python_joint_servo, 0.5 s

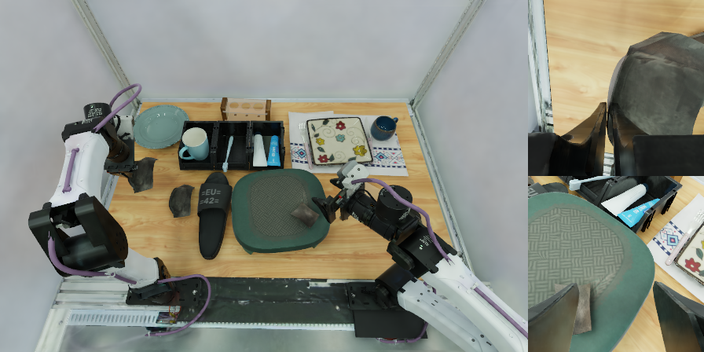R joints 35 35 30 -9 -8 -8, 218 -128 224, 70 67 -25, 70 -70 11, 64. L joints 19 88 77 -57 -2 12, 301 421 166, 33 16 -93, 15 -98 -12, 6. Camera -112 13 856, 51 2 -86, 2 -100 -1
right.servo_j([0.618, 0.604, 0.520, -0.154, -0.133, -0.142])
right.gripper.move(0.064)
left.servo_j([0.329, 1.535, 1.345, -0.988, -0.039, 0.209])
left.gripper.move(0.006)

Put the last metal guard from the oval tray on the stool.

right.servo_j([-0.332, 1.084, 1.086, -1.141, -0.768, -1.164])
right.gripper.move(0.027)
left.servo_j([0.378, 1.697, 1.009, -0.510, -0.048, 0.244])
left.gripper.move(0.000)
